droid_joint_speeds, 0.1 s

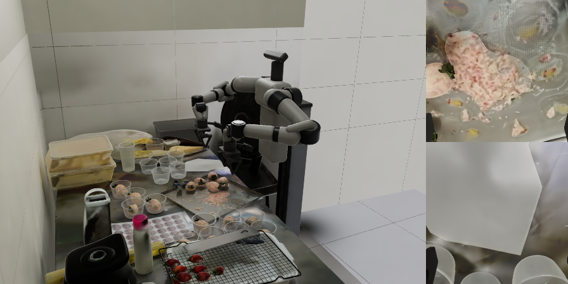R joints -3 74 -6 -141 -23 -50 -92, 303 -193 151, -2 0 -100, 6 100 0, 89. L joints -5 74 -7 -142 -24 -50 -92, 310 180 158, 1 0 -100, 1 100 0, 89. Camera 941 1622 858, -34 -88 -34, -93 36 0

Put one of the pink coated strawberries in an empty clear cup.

[0.00, 0.00, 0.00, 0.00, 0.00, 0.00, 0.00, 0.42, 0.06, 0.24, 0.19, -0.01, 0.13, -0.06, 0.16, 0.01]
